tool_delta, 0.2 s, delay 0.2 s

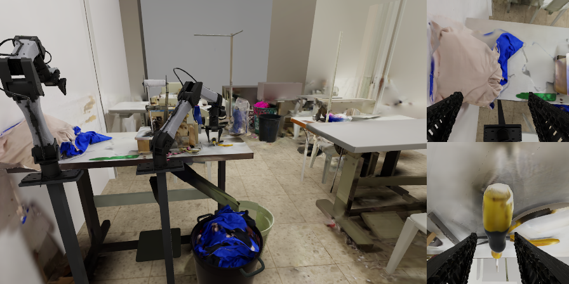R 2 439 1251, 0 96 -28, 100 2 5, 56. L -772 137 1083, -10 86 50, 98 -1 21, 94. Camera 466, 0 34 94, 100 0 0

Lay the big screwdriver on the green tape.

R501501501500500500496
